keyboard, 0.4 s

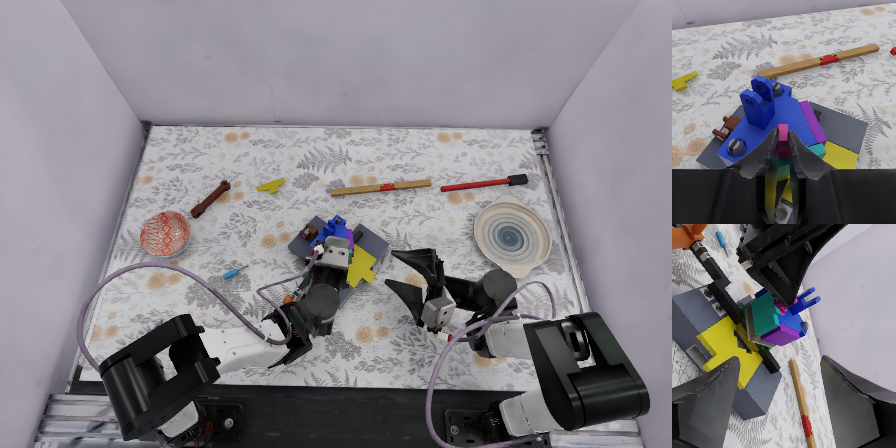R 113 758 284, -98 -1 21, 13 -81 58, 65. L -5 763 341, 19 9 98, 98 2 -19, 7. Camera 909, 0 89 46, 100 0 0

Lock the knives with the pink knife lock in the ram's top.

R> x1 L> d1 q11 x7
